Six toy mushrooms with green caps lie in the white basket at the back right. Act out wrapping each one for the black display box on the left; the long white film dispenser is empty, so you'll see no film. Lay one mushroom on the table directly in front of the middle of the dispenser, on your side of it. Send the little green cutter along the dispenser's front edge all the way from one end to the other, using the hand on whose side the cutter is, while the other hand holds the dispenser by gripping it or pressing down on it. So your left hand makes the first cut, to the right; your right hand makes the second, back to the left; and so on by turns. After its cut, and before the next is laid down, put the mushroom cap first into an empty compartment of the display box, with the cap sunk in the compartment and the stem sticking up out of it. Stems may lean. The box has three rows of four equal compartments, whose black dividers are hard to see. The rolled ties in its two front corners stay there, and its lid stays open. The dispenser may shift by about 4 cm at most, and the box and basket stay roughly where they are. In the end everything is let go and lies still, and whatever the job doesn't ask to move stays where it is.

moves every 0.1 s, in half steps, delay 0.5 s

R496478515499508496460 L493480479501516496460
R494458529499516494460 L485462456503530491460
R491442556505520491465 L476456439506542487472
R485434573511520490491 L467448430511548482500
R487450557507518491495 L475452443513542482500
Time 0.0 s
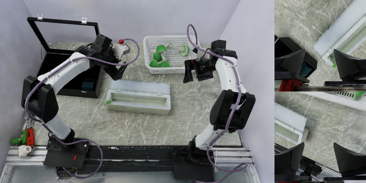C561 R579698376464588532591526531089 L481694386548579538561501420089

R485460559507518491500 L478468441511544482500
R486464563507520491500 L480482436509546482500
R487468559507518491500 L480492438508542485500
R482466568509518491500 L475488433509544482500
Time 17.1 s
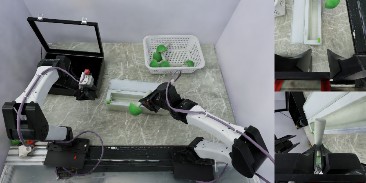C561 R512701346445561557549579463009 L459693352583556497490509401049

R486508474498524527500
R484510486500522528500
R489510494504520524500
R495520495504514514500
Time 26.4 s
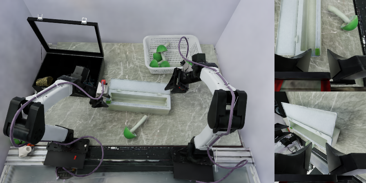C561 R549708366437575520576565494041 L473712351583556496490507401049

R493504491496496511500 L500512512
R493500493498496511500 L500510512
R493500491496496511500 L502510510
R493500491496496511500 L502510510
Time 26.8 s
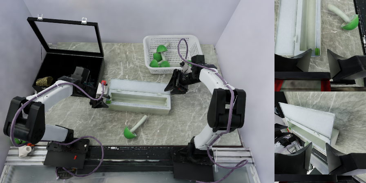C561 R549710366437575520576565493041 L473713351583556496490507401049

R492498489496496511500 L499508508
R494498491496498511500 L501504506
R496498490497498509500 L501500504
R497498492497498505500
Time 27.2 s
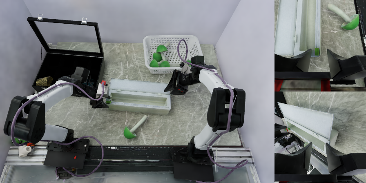C561 R549711366437575520576565494041 L473713351583556496490507401049

R497500494
R499500496
hold
hold
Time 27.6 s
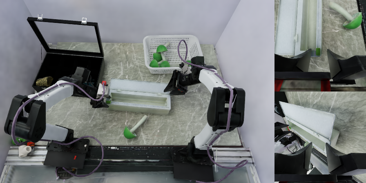C561 R549711366434573519574568494041 L473714353583556497491509401049

hold
hold
R501498504
R499498504
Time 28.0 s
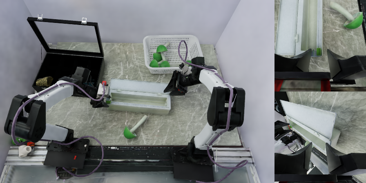C561 R548712365433572518572569494041 L473714353582556497491509401049

R501498504
R501508504 L500500498498500500460
R501516504 L498502498498500500460
R501524504 L498502498498500500469
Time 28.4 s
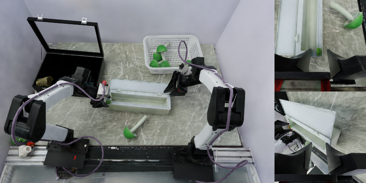C561 R548712364433572517572569493041 L473714353582556497490509401049

R501524504 L497502496498500500494
R504526499501500496500 L497502496498500500494
R508526497499500494500 L497502496498500500495
R510528496499500492500
R512532496498502490500
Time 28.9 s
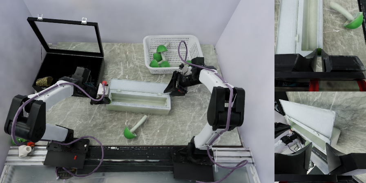C561 R548712364433572517572569493041 L473714353582556497490509401012

R511530494498502490500
R513530494498502490500
R511530494498502490500 L499502496
R511530494498502490500 L499502496
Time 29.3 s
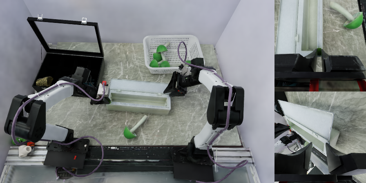C561 R548714365433572517572569493041 L473714353582556497490509401012

R511530494498502490500
R511530494498502490500
R511528494498502490500
R514528496498502488500
R514528496498502488500
R514528496498502488500
R514528496498502488500
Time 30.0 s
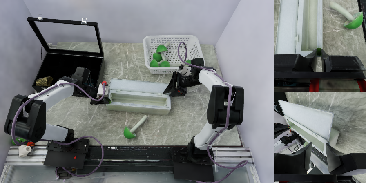C561 R548714365433572517572569493041 L473714353582556497490509401012

R514528496498502488500
R514528496498502488500
R514528496498502488500
R514528496498502488500 L518496511500494498490
R514528496498502488500 L536492525501488496490
R514528496498502488500 L565488526501486494490
R514528496498502488500 L585486527501486494490
R514528496498502488500 L584484529503484493490
R514528496498502488500 L587484527503486491490
R514528496498502488500 L589484524505486491490
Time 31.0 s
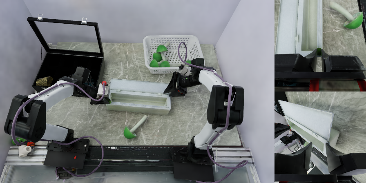C561 R548714365432572517572569493041 L473714353583556497490509401012

R514528496498502488500 L591484522505488491490
R514528496498502488500 L594484520505488491490
R514528496498502488500 L596486517505490493490
R514528496498502488500 L592486516503490493490
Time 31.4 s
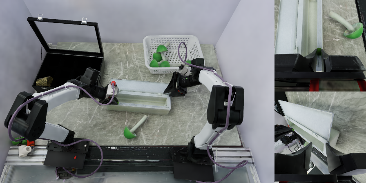C561 R548714365432572517572569493041 L485714352583555496490508401012

R514528496498502488500 L593488514503490495490
R514528496498502488500 L595490511503492495490
R514528496498502488500 L591490510503492495490
R514528496498502488500 L592490508501494496490
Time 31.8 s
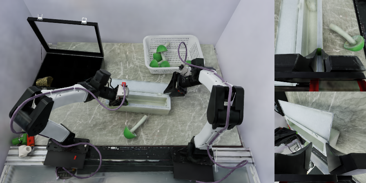C561 R548714365432572517572569493041 L498714351585553495490508401012

R514528496498502488500 L594492507501494496490
R514528496498502488500 L590492506501494496490
R514528496498502488500 L592494504501494496490
R514528496498502488500 L594494503501494496490
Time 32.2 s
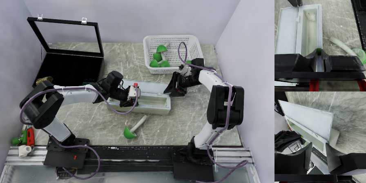C561 R548714365432572517572569493041 L511714350585552495489508401012

R514528496498502488500 L589496502501496496490
R514528496498502488500 L585496501501496496490
R514528496498502488500 L573496503501496496490
R514528496498502488500 L565498502
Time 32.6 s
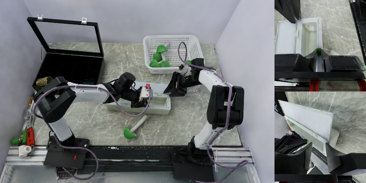C561 R548714365432572517572569493041 L524714349586551493488507401012

R514528496498502488500 L551498502
R514528496498502488500 L543498503
R514528496498502488500 L539496502503498495490
R514528496498502488500 L539496502
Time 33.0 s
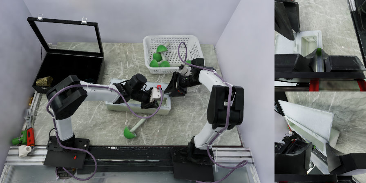C561 R548714365432572517572569493041 L537714348586550493487507401012

R514528496498502488500 L537496502
R514528496498502488500 L535496501
R514528496498502488500 L533496501
R514528496498502488500 L533496501503500495490
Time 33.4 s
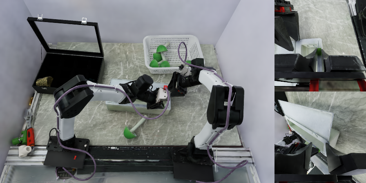C561 R548714365432572517572569493041 L543714347586550492487507401012

R514528496498502488500 L531494501
R514528496498502488500 L524496500
R514528496498502488500 L518496501
R514528496498502488500 L516496501
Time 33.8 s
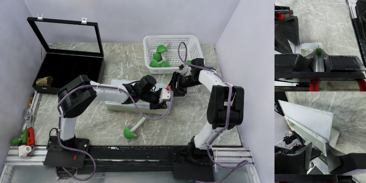C561 R548714365432572517572569493041 L547714347587549492487507401012

R514528496498502488500 L516496501
R514528496498502488500 L514496502
R514528496498502488500 L514496502
R514528496498502488500 L511496502
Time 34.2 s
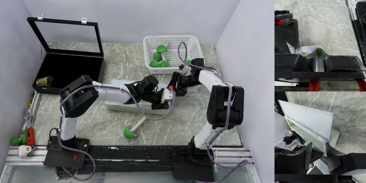C561 R548714365432572517572569493041 L549714347587549492487507401012

R514528496498502488500 L509496503
R514528496498502488500 L509496503
R514528496498502488500 L509496503
R514528496498502488500 L509496503
R514528496498502488500 L509496503
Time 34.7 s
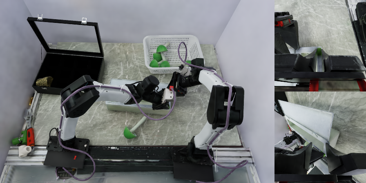C561 R548714365432572517572569493041 L550714347587549492487507401012

R514528496498502488500 L509496503
R514528496498502488500 L509496503
R514528496498502488500 L509496503
R514528496498502488500 L509496503
R510498500498502488500 L507490503504500497530
R507470505498502488500 L503484504504498497530
R504440512498502488500 L501478504502498498527
R502440514500502490500 L497472507
R501440520507498491500 L487444510
R503450518508496487500 L480416511
R506448523512494484500 L471388511
R505456521512494486500 L476388512501496494500
R505462530516494487500 L462380516506496487500
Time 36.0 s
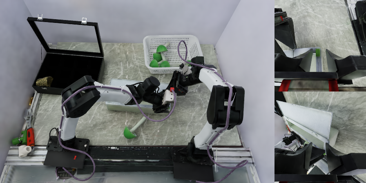C561 R549711366435575516575566492041 L550715346587549491485508401041

R505468534518492485500 L443384523508496485500
R503462546522490484500 L419392525506496485500
R500468540520492489500 L430410521504496487500
R502472550524490486500 L444416507499486496500
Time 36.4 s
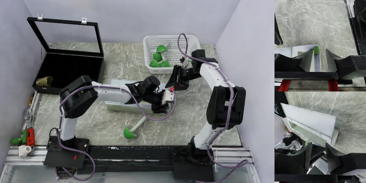C561 R550705369439577518578563496041 L548714344584554490485505401042

R505474560527490481500 L458420490493476507500
R505468580535486478500 L457432483490464516500
R504464588539486478500 L455430485490454516500
R504464590543486475500 L458438488490448516500
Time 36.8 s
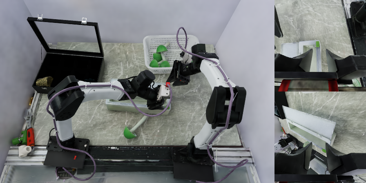C561 R551701374443579522581558503041 L540704346584553492486507401042

R506464592543486475500 L455452495490442516500
R507464596545486475500 L453462499491440518500
R506462600547486476500 L453468497491438518500
R506464600547486476500 L453464495492438515500
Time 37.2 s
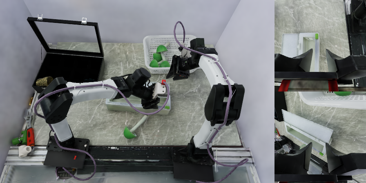C561 R552699382447581527585551513041 L533701344580560496493503400042

R504464603549486476500 L453460495492438513500
R505464607551484476500 L457458497494438511500
R503468607553484475500 L461458496494440511500
R503472609553486475500 L463464494495442509500
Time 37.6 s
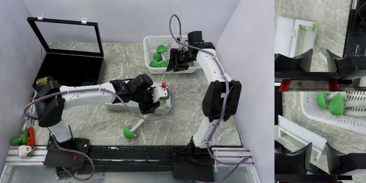C561 R553697393454581536588539526041 L527703339569572507513498401042

R501474609553486475500 L464474491494442511500
R499476609553488477500 L464486490494444511500
R499478609553488479500 L468494491494444511500
R498486600548490482500 L479506493495450509500
